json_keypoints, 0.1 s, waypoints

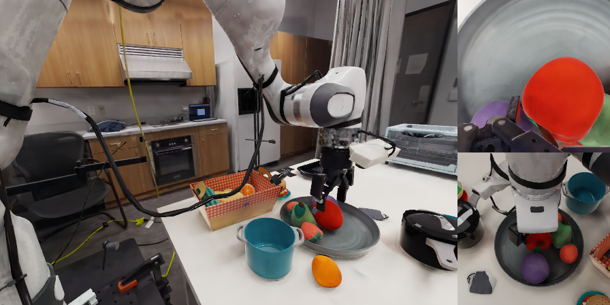R 618 -142 83, -3 -1 -100, -99 16 3, 88. Camera 127 -328 374, 60 76 -27, 77 -63 -5
{"arm": {"points": [621.7, -140.5, 203.2, 671.4, -150.8, 81.9, 565.3, -133.3, 84.6]}}

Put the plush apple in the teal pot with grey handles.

{"arm": {"points": [620.6, -138.0, 191.0, 673.6, -146.2, 70.9, 567.1, -128.9, 71.2]}}
